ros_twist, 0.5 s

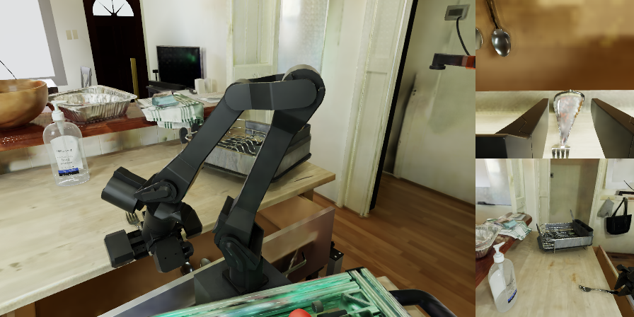R 200 105 14, 53 0 -85, 1 100 1, 31. Camera -337 258 451, 75 -54 -39, -58 -81 0

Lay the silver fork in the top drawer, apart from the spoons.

twist: {linear: {x: 0.002, y: -0.001, z: -0.013}, angular: {x: 0.00, y: 0.00, z: -0.01}}
gripper: {position: 0.000}
